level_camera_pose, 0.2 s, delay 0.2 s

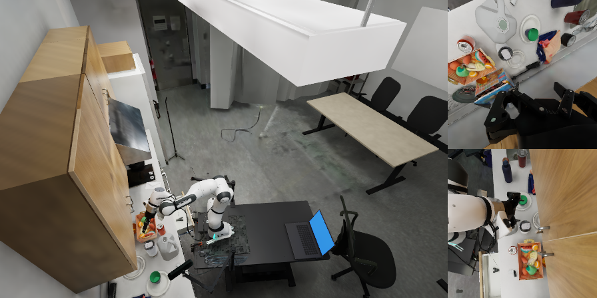R -581 1550 838, -37 83 -42, 6 -43 -90, 88. Camera 2001, 0 67 74, 100 0 0
R355888460463583458506457410088

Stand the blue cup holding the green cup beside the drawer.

R361904448475586455492452413088
